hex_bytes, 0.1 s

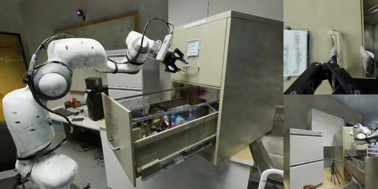R 246 54 790, 87 48 7, -46 86 -23, 40. Camera 590, -1 24 97, 100 5 0

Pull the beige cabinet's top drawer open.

8007F28228038087F8805
